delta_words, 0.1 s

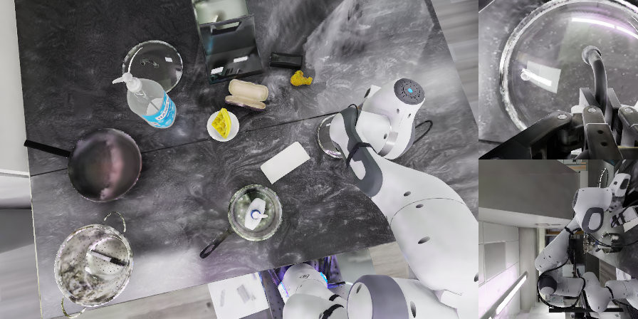R 358 872 225, -2 100 -2, -93 -2 -37, 10. Camera 935, -2 99 15, 100 2 0

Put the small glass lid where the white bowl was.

R right 5 down 4 away 3 tipright 1 close 9
